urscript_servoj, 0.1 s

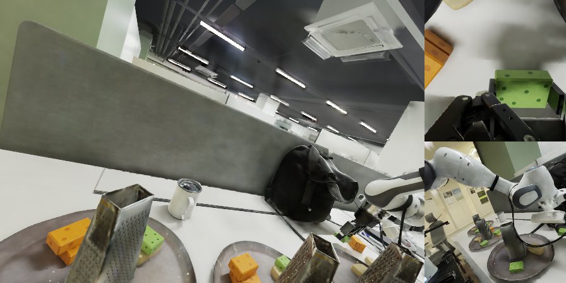R joints -44 58 11 -80 0 149 -43, 637 -438 46, 24 -1 -97, -4 100 -2, 61. Camera 312 513 346, 88 -45 -16, -37 -86 36
servoj([-0.7712, 1.0184, 0.1850, -1.3954, -0.0015, 2.5962, -0.7424])
rq_move(81)

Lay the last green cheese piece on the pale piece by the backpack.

servoj([-0.7810, 0.9821, 0.1919, -1.4312, 0.0037, 2.5601, -0.7412])
rq_move(198)
